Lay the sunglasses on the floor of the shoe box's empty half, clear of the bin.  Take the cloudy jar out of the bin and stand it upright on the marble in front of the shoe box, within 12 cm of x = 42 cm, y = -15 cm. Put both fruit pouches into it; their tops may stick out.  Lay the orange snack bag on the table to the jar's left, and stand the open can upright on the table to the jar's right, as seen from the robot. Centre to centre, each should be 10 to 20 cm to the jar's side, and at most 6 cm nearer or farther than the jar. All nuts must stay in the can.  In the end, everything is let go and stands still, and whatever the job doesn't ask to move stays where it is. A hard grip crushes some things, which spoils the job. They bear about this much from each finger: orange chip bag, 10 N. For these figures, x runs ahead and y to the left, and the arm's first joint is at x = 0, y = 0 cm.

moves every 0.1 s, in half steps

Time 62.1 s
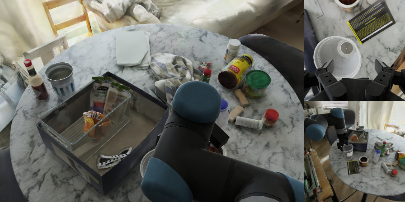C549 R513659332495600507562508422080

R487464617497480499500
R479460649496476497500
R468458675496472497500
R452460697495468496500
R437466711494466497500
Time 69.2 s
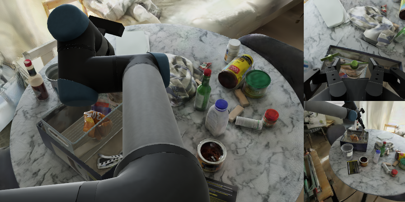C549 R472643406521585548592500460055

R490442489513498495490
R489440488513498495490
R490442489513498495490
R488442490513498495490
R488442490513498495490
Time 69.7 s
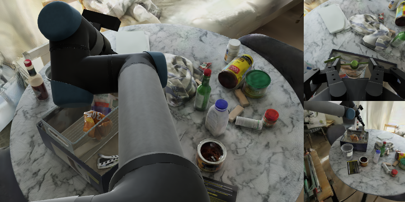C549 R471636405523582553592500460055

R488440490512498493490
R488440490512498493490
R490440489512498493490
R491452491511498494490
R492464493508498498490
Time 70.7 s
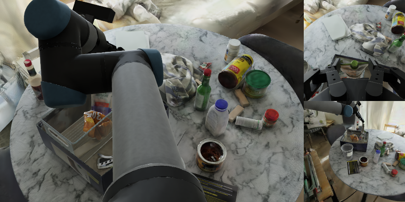C549 R470627404525577559592500461055

R495494498
R496496500
hold
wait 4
R504500495500504500490
R515500476498512501490
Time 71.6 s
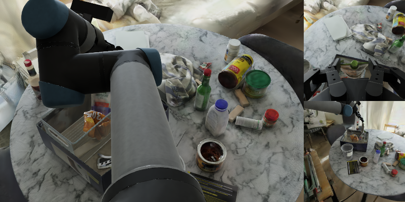C549 R470626403525577559592500461055

R528498449495524503490
R543494414492536502490
R558492379490550503490
R573488346490560503490
R586486319491570500490
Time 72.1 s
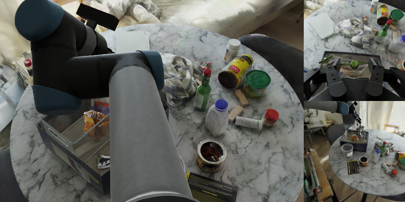C549 R476625390534579550583500444054

R594484300494576497490
R598482286496578493490
R598480282499578489490
R596480287502574486490
R587482301505566484490
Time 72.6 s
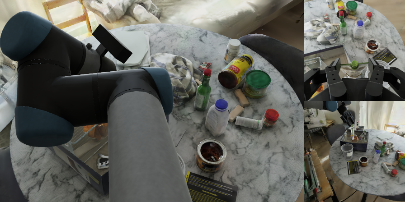C549 R490622359553579531554496416054

R578484321507558483490
R564486351506546486490
R546490390505534488490
R530494428503522492490
R519498458502512495490
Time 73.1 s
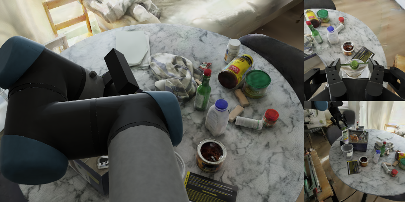C549 R499619339564574520534496406054

R510500477500506496490
R505502488
R503502494
R503502496
hold
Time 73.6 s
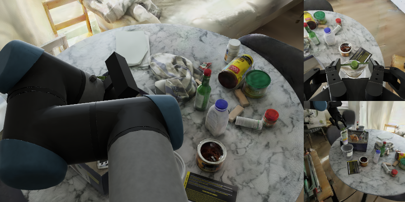C549 R500619337566573519532496405054

hold
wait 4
R498512501
R498524501
R498536501
R498542501
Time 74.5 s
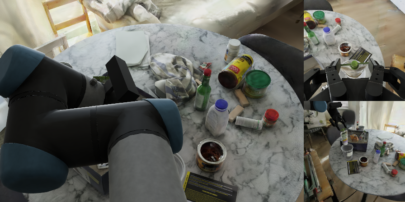C549 R500621337566573519532495405054

R498546501
R498550501
R501552502
R501552502
R501554502
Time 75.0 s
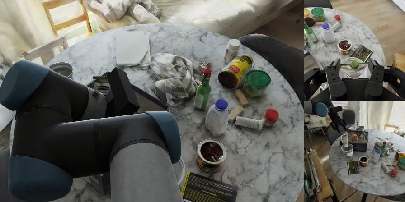C549 R500628337566573519532496405054

R501554502
R501544502
R501544502
R501546502
R501548502
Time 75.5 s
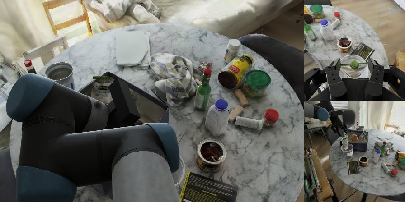C549 R500635337566573519532496405054

R501552502
R501552502
R501554502
R501548502
R501548502
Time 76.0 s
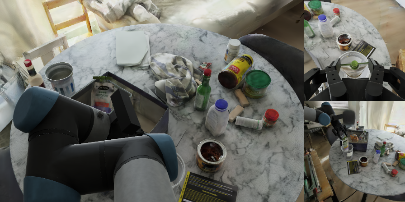C549 R500642337566573519532496405054

R501548502
R501550502
R501552502
R500554500
R500554500
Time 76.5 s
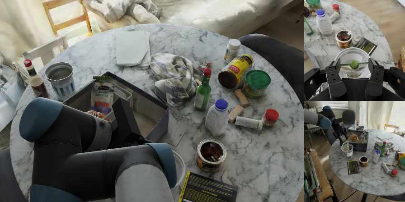C549 R500649337566573519532496405054

R500546500
R501546502
R501546502
R501546502
R501546502
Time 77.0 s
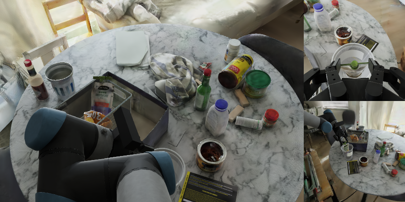C549 R500655337566573519532496405054

R500538500
R500534500
R500528500
R500524500
R501522502
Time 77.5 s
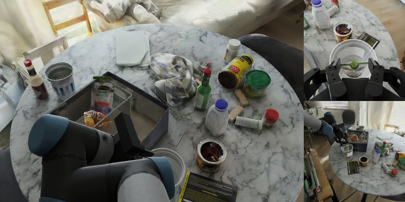C549 R500660337566573519532496405054

R501516502500500500515
R501512502500500500515
R500508500500500500515
R500506500500500500515
R500506500500500500513
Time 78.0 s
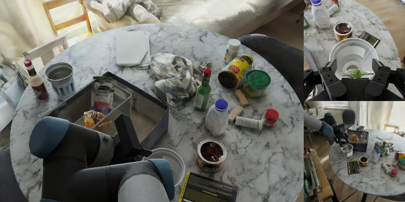C549 R500661337566573519532496405069

R500504500
hold
hold
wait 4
R500488500
R500476500
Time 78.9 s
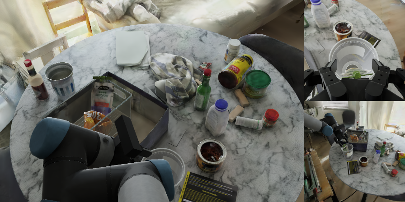C549 R500661337566573519532496405069

R500468500
R501458502500500500510
R499452503501500502510
R499454503501500502510
R499462503501500502510
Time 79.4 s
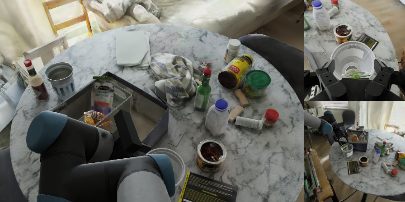C549 R500657337566573518532495405078

R499474503
R501482502
R501488502
R502492504
R502492504
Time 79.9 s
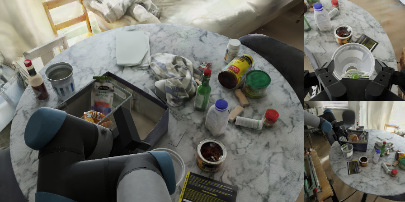C549 R500654337565573518532495405079

R502494504
R501496502
hold
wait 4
R498500505
R492500523494496501500
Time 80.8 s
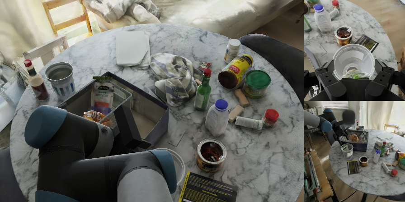C549 R500654337565573519532496405079

R481498546488490504500
R468498578480482508500
R454498610473474514500
R442498639466466518500
R431500665462458522500
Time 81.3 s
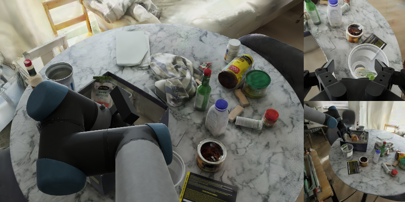C549 R495653350559579517542488410079

R422500683457452525500
R415502696454444529500
R410506703453440531500
R406508703454434533500
R404512700455432535500
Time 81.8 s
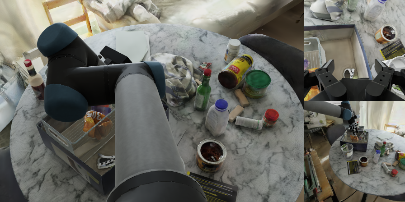C549 R482652379542590512568478430079

R403514693459430538500
R405516681461428538500
R408520666466430538500
R413522648470432538500
R418522629477436537500
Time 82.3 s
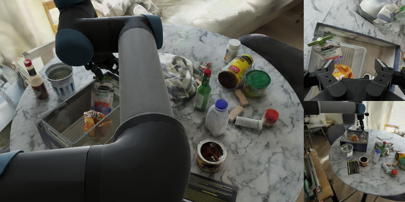C549 R468653406520598506592483464079

R427524611480440535500
R436522590485446531500
R446522574487454527500
R456520555492464523500
R470518538493474517500
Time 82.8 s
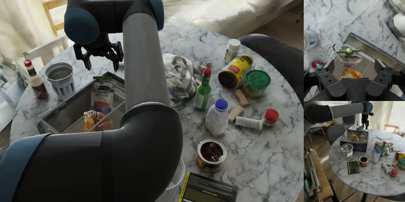C549 R459655419504600502599496490079

R481514524495484512500
R489512513497490506500
R495512507497494504500
R497510504
R498510501
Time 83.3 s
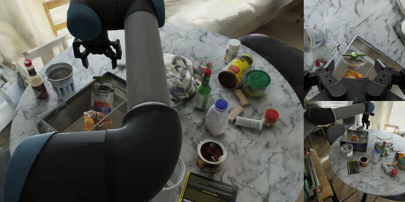C549 R457656422500600500600500496079

R500510500
R500508500
R502504499
hold
hold
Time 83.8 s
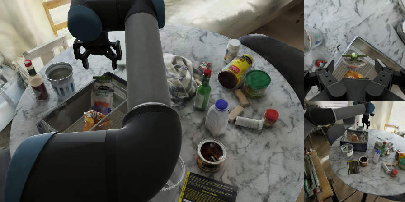C549 R457657422499600500600501497079

hold
R499510503500504500500
R499522507502506499500
R501532511502510499500
R500530509500508500500
R500536509500506500500
R501540506
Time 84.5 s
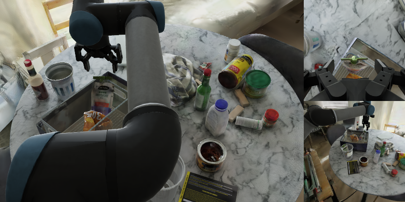C549 R457661423500600500600500493079

R500544504499504498500
R500538504
R499530503
R498524501
R498516501500502500460
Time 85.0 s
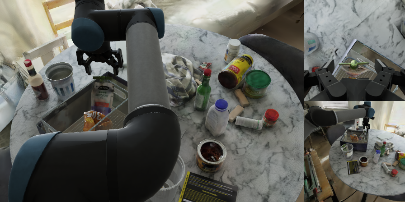C549 R457666424500600500600500492079

R497512499500500500460
R497508499500500500460
R497504499
R497502499500500500460
R497502499500500500460
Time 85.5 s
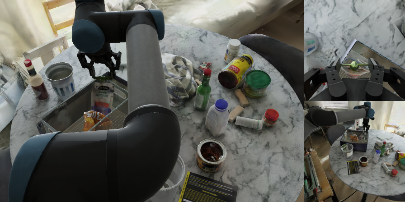C549 R457667424500600500600500491055

R497502499500500500460
R497500499500500500460
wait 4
R498488496504500500490
R499476494511500499490
R499466494515500499490
R499460494518500500490
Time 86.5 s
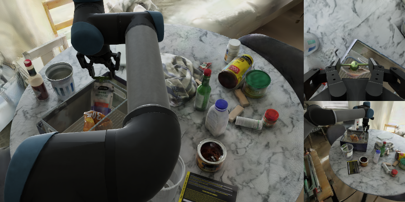C549 R457666423500600503600500491055

R500452491524500499490
R500448491530500498490
R501444488535500498490
R500450491532500497490
R501448488532500497490
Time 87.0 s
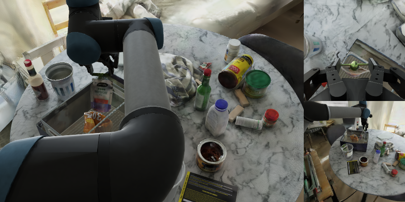C549 R457660421501599517600500491055

R501446488535500498490
R500444487537500497490
R499450489532500497490
R499448489532500497490
R499446489535500498490
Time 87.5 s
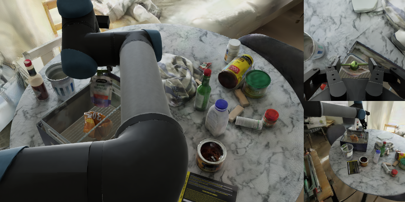C549 R456655420503595532600500492055

R501444488537500497490
R502450490532500497490
R502448490529500499490
R502446490526500498490
R500444491524500499490
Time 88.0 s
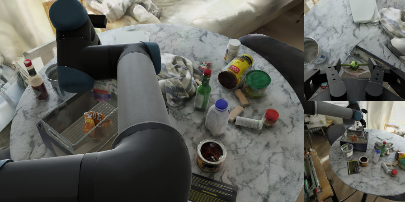C549 R456649418504589546600500491055

R499440489521500498490
R499438489521500498490
R501438488521500498490
R502446490519500497490
R502446490517500498490
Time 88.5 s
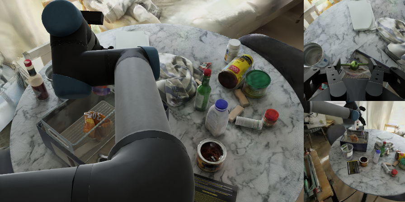C549 R456642416505583555600500491055

R500446491517500498490
R500444491518500500490
R500440491518500500490
R500444491517500498490
R501454493512500498490
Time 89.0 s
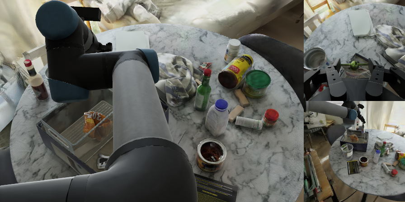C549 R456636415505579561600500491055

R502466495511500499490
R501476497506498499490
R502482499
R502484499
R502486499
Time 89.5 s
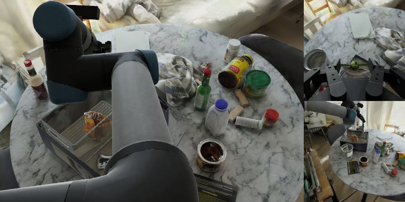C549 R456633415505577563600500492055

R503486501
R503490501
R503494501
hold
hold
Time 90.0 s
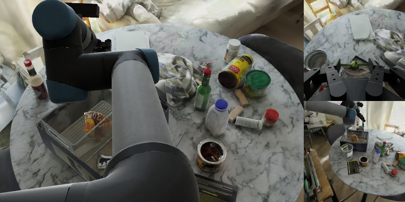C549 R456632414505577564600500492055

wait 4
R504500495498504501490
R519498481496514502490
R542494455493526504490
R571488424488544504490
R598482390485560506490
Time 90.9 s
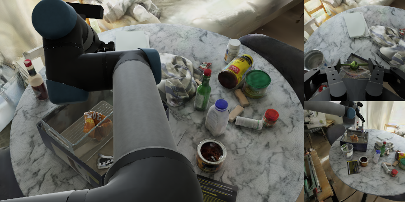C549 R461631410510578561598501482055

R621478357485574506490
R640474327484586504490
R653472302487594500490
R659470283489600497490
R624478327493578495490
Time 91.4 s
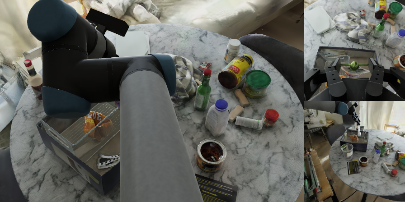C549 R481627385532583546581500442055

R622476319496578493490
R618476316501576488490
R619474304502578486490
R616476304505576484490
R603478317506568481490
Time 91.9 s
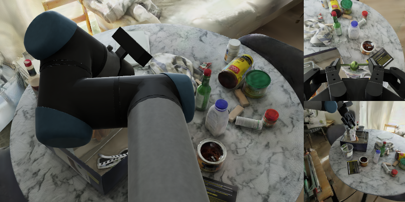C549 R499623357552581528552497415055

R585482344507556483490
R563486383506540486490
R541492424504526491490
R524496456502514495490
R512500476501508497490
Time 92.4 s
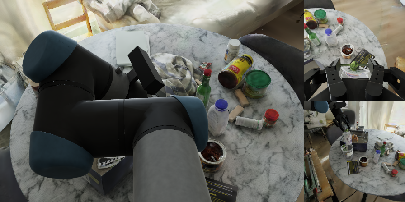C549 R508620341562576519533497406055

R507502487
R503502494
R502502495
R503502496
hold
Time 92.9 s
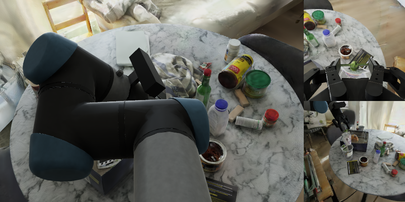C549 R508620340562576518532497405055

hold
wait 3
R498512501
R498524501
R498536501
R498544501
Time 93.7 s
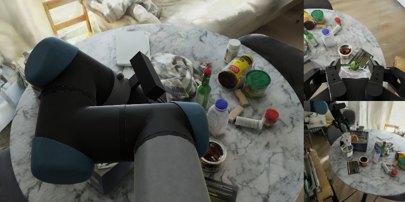C549 R509623340562576518532496405055

R499548503
R499550503
R499552503
R499552503
R498554501
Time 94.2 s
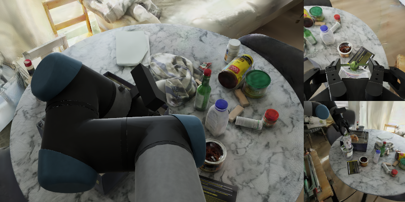C549 R509630340562576518532497405055

R498554501
R498548501
R498548501
R499548503
R499550503
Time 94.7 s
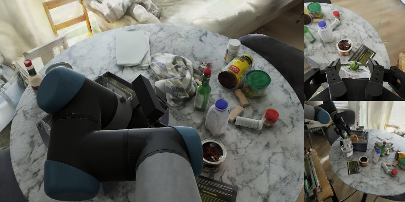C549 R509637340562576518532497405055

R499552503
R498552501
R498554501
R498550501
R498550501
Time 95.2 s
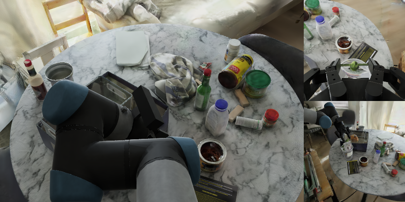C549 R509644340562576518532497405055

R498550501
R498552501
R498552501
R498554501
R498554501
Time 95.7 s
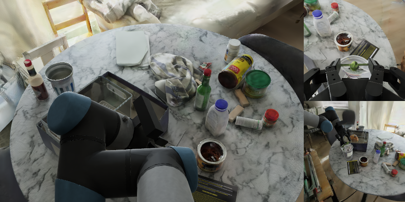C549 R509651340562576518532497405055

R498548501
R498548501
R498548501
R498550501
R498548501
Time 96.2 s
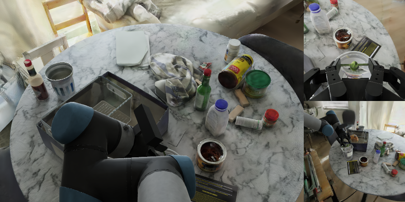C549 R509658340562576518532497405055

R498540501
R498534501
R498530501
R498526501
R498522501
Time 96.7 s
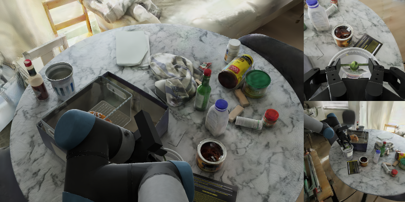C549 R509662340562576518532497405055

R498516501498500501515
R498512501498500501515
R498508501500500500515
R498506501500500500515
R498506501500500500513
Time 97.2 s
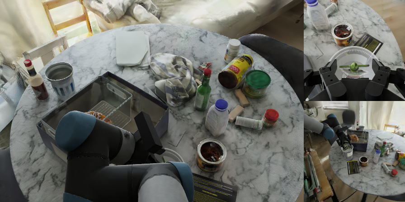C549 R509664340562576518532496405069

R498504501
hold
hold
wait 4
R500488500
R500476500
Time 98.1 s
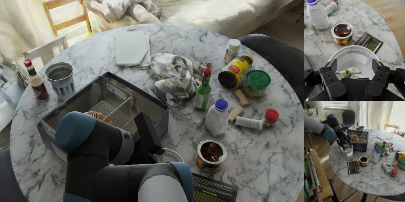C549 R508664340562576518532496405069

R500464500
R501466502
R501460502500500500516
R501456502500500500516
R501452502500500500516
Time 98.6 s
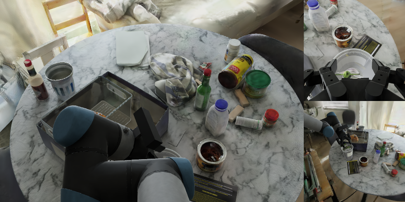C549 R508659340562576518532496405075

R501460502500500500516
R501470502
R501480502
R500488500
R500490500
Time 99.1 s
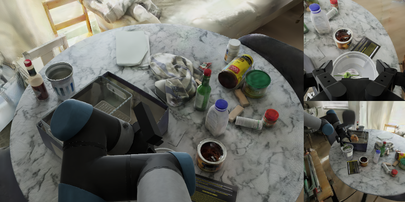C549 R508656340562576517532496405085

R500494500
R500496500
hold
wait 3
R499502503498498501500
R493504513494494501500
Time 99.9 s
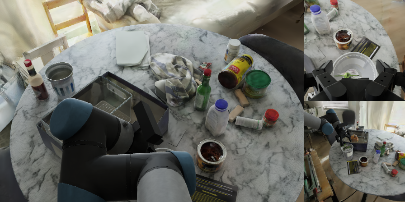C549 R508655340562576518532496405085

R483504524488486502500
R474508541478476505500
R460510557468466508500
R447514571460456510500
R435516584453446513500
